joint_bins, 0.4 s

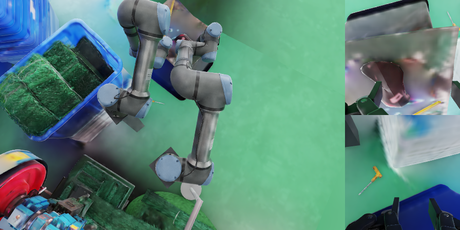R joints -238 -144 -125 -12 111 220, -360 -410 472, 34 -21 -91, -22 -96 14, 41. L joints 132 -141 -79 -42 104 132, -615 -234 648, 6 -27 -96, 100 1 6, 88. Camera -30 224 1959, -14 -16 -98, -76 64 0

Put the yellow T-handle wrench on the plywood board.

117 65 136 185 132 161 121 121 139 98 148 135 126 255
